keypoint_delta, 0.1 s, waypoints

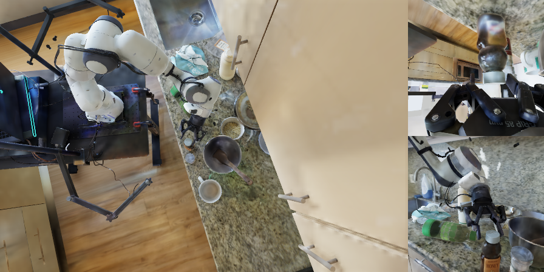R -98 1233 198, -41 58 -71, 86 -1 -50, 62. Camera 1372, -1 98 18, 100 1 0

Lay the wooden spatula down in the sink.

R518470521510500494498500502
